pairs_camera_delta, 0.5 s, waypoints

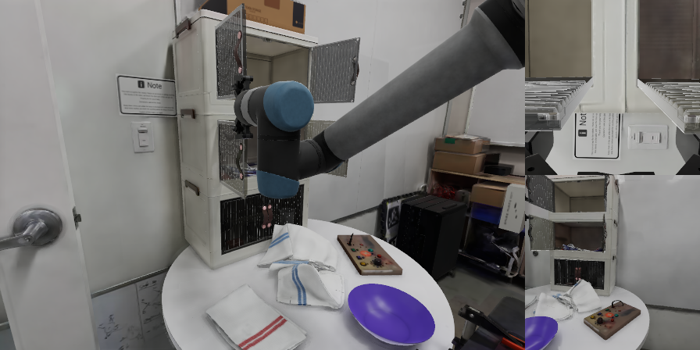R -71 -170 650, -40 -22 89, -1 97 23, 85. Camera 538, 1 -97 -23

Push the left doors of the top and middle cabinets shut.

position x=+32 y=-7 z=+40 rotation rx=-0.1 ry=-1.5 rz=-0.5 grip=+1
